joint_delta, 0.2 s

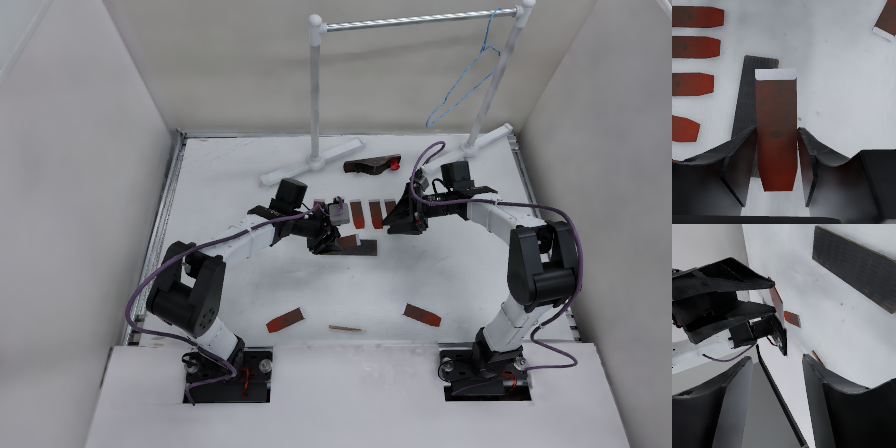R joints 10 100 63 -21 -61 34, 313 -87 151, 9 91 -41, -2 -41 -91, 42. L joints -27 92 56 -14 47 40, 287 42 115, 6 -85 -52, -99 -9 4, 33. Camera -162 53 978, 50 -1 -87, -1 -100 0

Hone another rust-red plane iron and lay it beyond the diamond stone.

R509500501507464492501 L490517546510534509467
